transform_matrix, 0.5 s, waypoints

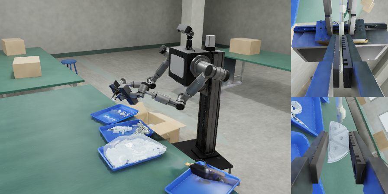R 532 -173 165, 49 85 -19, 54 -12 83, 19. L 481 -165 198, 22 -94 -26, 51 -12 85, 3. Camera 942 1677 864, -32 -88 -34, -94 34 0
right matrix: -0.688 0.539 0.485 0.532 0.505 -0.125 0.854 -0.173 0.521 0.833 -0.186 0.165; gripper: 0.019
left matrix: 0.834 0.507 0.216 0.481 0.317 -0.122 -0.940 -0.165 -0.451 0.853 -0.263 0.198; gripper: 0.003

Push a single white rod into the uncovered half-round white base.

right matrix: -0.688 0.540 0.485 0.532 0.504 -0.125 0.854 -0.172 0.522 0.832 -0.187 0.164; gripper: 0.000
left matrix: 0.836 0.504 0.218 0.483 0.319 -0.122 -0.940 -0.169 -0.447 0.855 -0.263 0.197; gripper: 0.000
